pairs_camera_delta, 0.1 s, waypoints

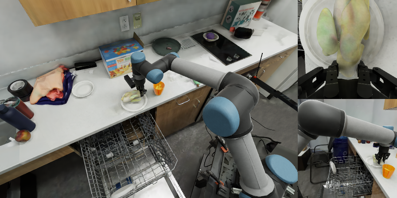R -58 -43 991, 0 60 80, -54 -68 51, 31. Camera 810, 0 -60 -80

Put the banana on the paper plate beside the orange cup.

position x=-1 y=+3 z=+0 rotation rx=+0.2 ry=-0.5 rz=-1.0 grip=-31
